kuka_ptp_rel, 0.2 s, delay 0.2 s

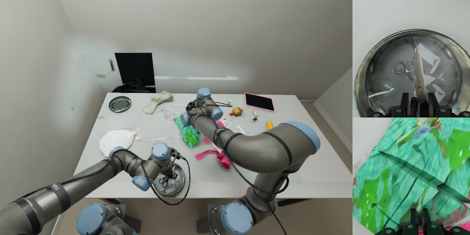R joints -66 -107 -104 -61 90 -27, 560 -204 101, 0 0 -100, 77 -63 0, 9. L joints -121 -79 -136 -54 85 2, 216 -6 94, -1 -10 -99, -56 -82 9, 27. Camera -55 -34 976, 62 -2 -79, 0 -100 2

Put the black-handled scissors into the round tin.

R: GRIP(0.0)
L: PTP_REL {A1 0.00, A2 -0.08, A3 0.06, A4 -0.03, A5 0.07, A6 -0.40}
L: GRIP(0.0)
